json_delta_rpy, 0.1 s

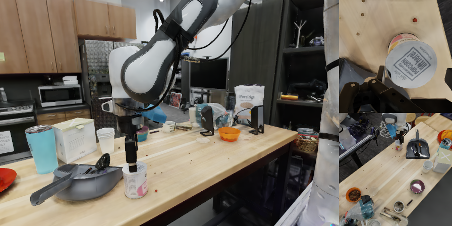R 430 305 102, -1 -1 -100, -88 48 0, 88. Camera -27 520 385, 76 -60 -24, -63 -78 -2

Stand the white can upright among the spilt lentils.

{}
